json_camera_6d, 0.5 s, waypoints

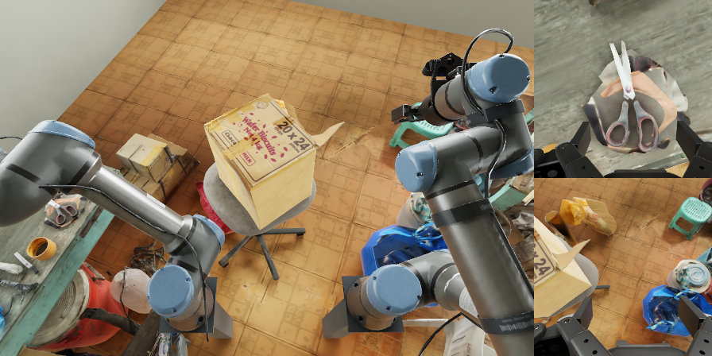R 370 -144 806, 1 4 100, 100 0 -1, 87. L -841 84 1229, 2 51 86, 67 -65 37, 88. Camera 1173, -2 -50 -86
{"right": {"position": [0.370, -0.144, 0.806], "rotation": [0.003, -0.999, 0.036, 1.000, 0.003, -0.010], "gripper": 0.087}, "left": {"position": [-0.841, 0.084, 1.229], "rotation": [-0.744, -0.570, 0.349, 0.668, -0.647, 0.366], "gripper": 0.088}}

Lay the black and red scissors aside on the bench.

{"right": {"position": [0.370, -0.144, 0.806], "rotation": [0.003, -0.999, 0.036, 1.000, 0.003, -0.010], "gripper": 0.087}, "left": {"position": [-0.841, 0.121, 1.286], "rotation": [-0.768, -0.547, 0.335, 0.641, -0.668, 0.379], "gripper": 0.088}}
